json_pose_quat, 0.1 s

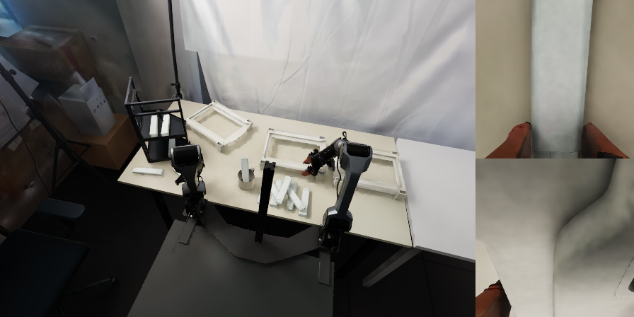R 330 -169 42, -1 50 -86, -100 -1 1, 64. L 117 377 29, 7 13 -99, 85 -52 -1, 31. Camera -542 -38 1048, 64 17 -75, 25 -97 0
{"right": {"position": [0.330, -0.169, 0.042], "rotation": [0.179, -0.684, 0.682, 0.189], "gripper": 0.064}, "left": {"position": [0.117, 0.377, 0.029], "rotation": [0.039, -0.870, -0.487, -0.061], "gripper": 0.031}}

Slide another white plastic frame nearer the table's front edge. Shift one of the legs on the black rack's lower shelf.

{"right": {"gripper": 0.092}, "left": {"position": [0.120, 0.378, 0.026], "rotation": [0.039, -0.869, -0.487, -0.074], "gripper": 0.056}}
